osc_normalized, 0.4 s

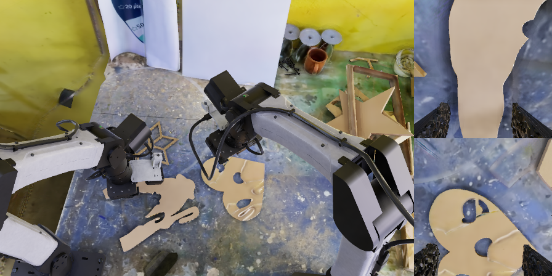R 293 -51 99, 14 13 -98, 62 -78 -1, 67. L 204 195 18, 2 0 -100, -96 -28 -2, 51. Camera -79 -32 834, 47 4 -88, 9 -100 0

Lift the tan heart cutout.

[-0.067, 0.100, -0.112, -0.045, 0.040, 0.078, -0.46, -0.002, 0.001, 0.000, 0.002, 0.003, 0.000, -0.11]
